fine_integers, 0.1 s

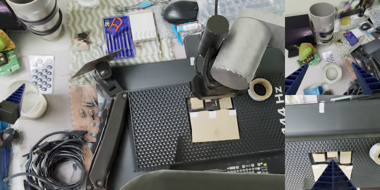R 346 -137 76, 1 1 -100, 14 -99 0, 0. L 334 318 223, 76 -23 -61, -26 -96 3, 103. Camera 144 25 896, 24 1 -97, 3 -100 0
34628,-13680,7580,-31290,-2218,-149,0,33355,31774,22262,26768,-3347,13048,10340

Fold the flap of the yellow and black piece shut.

34305,-13677,9099,-31296,-2327,-481,4000,33355,31774,22262,26768,-3347,13048,10340
